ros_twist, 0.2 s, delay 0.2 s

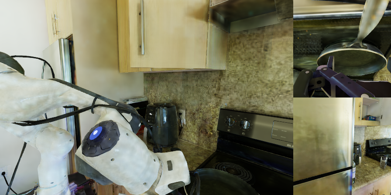R 260 -515 186, 63 -3 -78, 1 100 -2, 87. Camera -38 -734 546, 61 78 -14, 78 -62 -1

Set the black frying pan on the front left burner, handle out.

twist: {linear: {x: 0.000, y: 0.000, z: 0.000}, angular: {x: 0.00, y: 0.00, z: -0.02}}
gripper: {position: 0.088}
